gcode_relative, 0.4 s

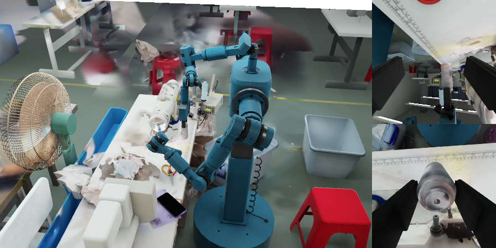R 363 -134 144, 0 0 -100, 6 100 0, 41. L 389 94 99, -26 -72 -65, 94 -34 0, 69. Camera 119 1552 1308, 11 -82 -56, -99 -14 0

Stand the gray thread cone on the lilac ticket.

T1 G91 G1 X-0.8 Y100.5 Z10.6 A-0.1 B0.2 C35.1 S0.0
